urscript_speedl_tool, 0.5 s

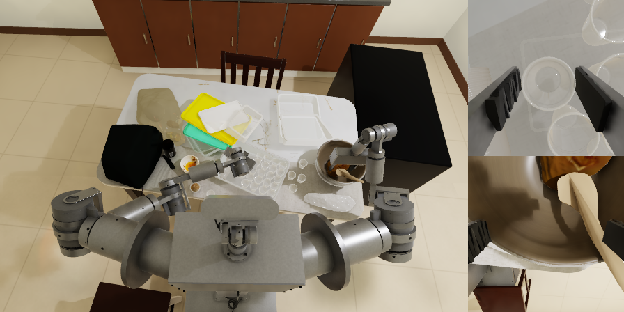R 558 1211 607, 0 100 0, 100 0 -1, 96. L 82 1335 689, 17 95 28, 85 0 -53, 47. Camera 1382, 2 87 48, 100 -2 0

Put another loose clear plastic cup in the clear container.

speedl(in_tool([0.000, 0.000, 0.000, 0.00, 0.00, 0.00]), a=5) # right
rq_move(0) # right
speedl(in_tool([-0.115, -0.036, -0.139, 0.00, -0.04, -0.02]), a=5) # left
rq_move(130) # left
